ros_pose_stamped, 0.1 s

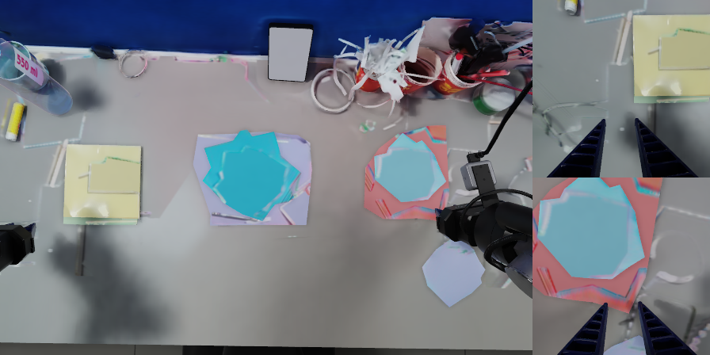R 310 -358 48, 28 10 -96, 21 -98 -4, 35. L 261 407 107, 34 1 -94, 2 -100 0, 35. Camera 286 13 852, 9 -3 -100, 2 -100 3
right_pose: {position: {x: 0.3101, y: -0.3580, z: 0.0476}, orientation: {x: -0.984, y: -0.102, z: -0.145, w: 0.033}}
right_gripper: {position: 0.0355}
left_pose: {position: {x: 0.2607, y: 0.4066, z: 0.1074}, orientation: {x: -0.985, y: -0.010, z: -0.173, w: 0.003}}
left_gripper: {position: 0.0351}

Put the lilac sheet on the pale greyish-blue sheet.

right_pose: {position: {x: 0.2850, y: -0.3554, z: 0.0389}, orientation: {x: -0.991, y: -0.050, z: -0.124, w: 0.022}}
right_gripper: {position: 0.0359}
left_pose: {position: {x: 0.2606, y: 0.4065, z: 0.1072}, orientation: {x: -0.985, y: -0.009, z: -0.173, w: 0.003}}
left_gripper: {position: 0.0359}
